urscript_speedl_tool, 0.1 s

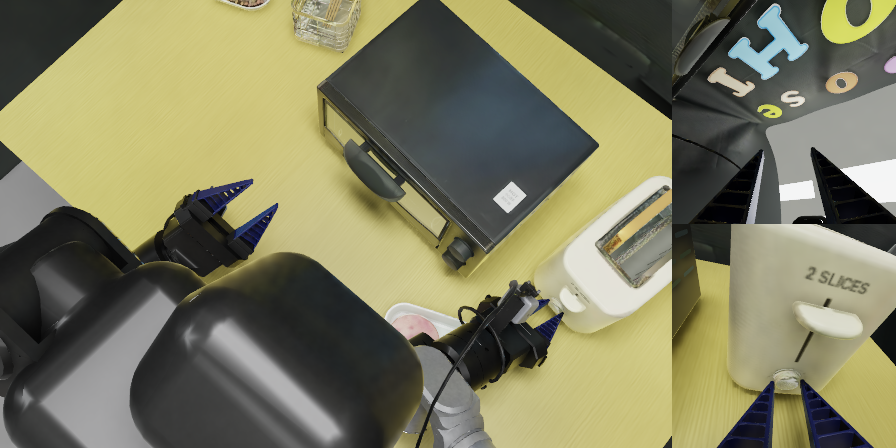R 337 1128 179, 79 36 49, 59 -30 -75, 28. L -101 925 299, 77 -46 44, -63 -59 50, 48. Camera 1178, 0 96 27, 100 0 0

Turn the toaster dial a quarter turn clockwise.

speedl(in_tool([0.000, 0.005, 0.000, 0.23, 0.03, 0.58]), a=5) # right
rq_move(213) # right
speedl(in_tool([0.000, 0.000, 0.000, 0.00, 0.00, 0.00]), a=5) # left
rq_move(138) # left
